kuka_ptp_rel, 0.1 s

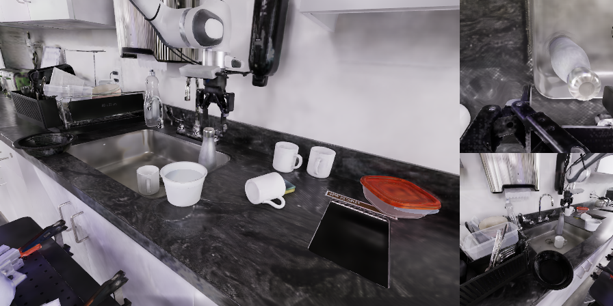R joints 2 19 -4 -102 0 121 0, 639 -24 294, 1 -3 -100, 6 100 -3, 77. Camera 31 -470 490, 79 48 -38, 55 -83 8

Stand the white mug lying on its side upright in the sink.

PTP_REL {A1 -0.82, A2 -0.33, A3 -1.34, A4 -1.27, A5 -1.17, A6 0.69, A7 1.19}
GRIP(88.8)
